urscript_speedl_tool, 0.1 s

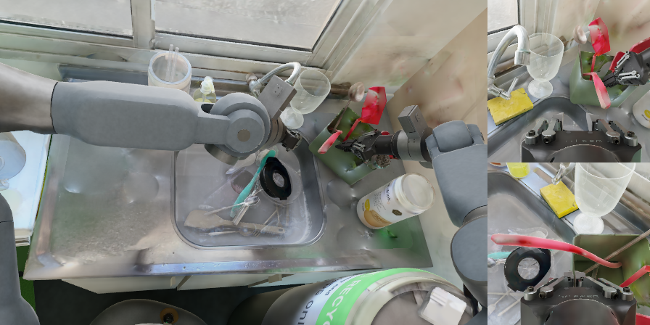R 450 731 423, -39 85 36, 65 -2 76, 3. L 272 632 382, 59 70 40, 71 -21 -67, 35. Camera 834, 22 88 42, 97 -24 0

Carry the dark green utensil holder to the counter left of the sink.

speedl(in_tool([0.009, -0.045, 0.003, 0.15, 0.00, -0.28]), a=5) # right
rq_move(255) # right
speedl(in_tool([0.065, 0.068, 0.191, 0.00, 0.00, 0.00]), a=5) # left
rq_move(170) # left
